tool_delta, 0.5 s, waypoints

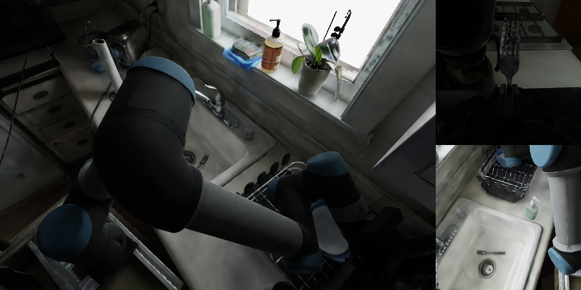R 374 565 50, 45 54 -71, -83 -3 -55, 9. Camera 744, 0 80 60, 100 0 0

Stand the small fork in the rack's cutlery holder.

R495500502500499500514
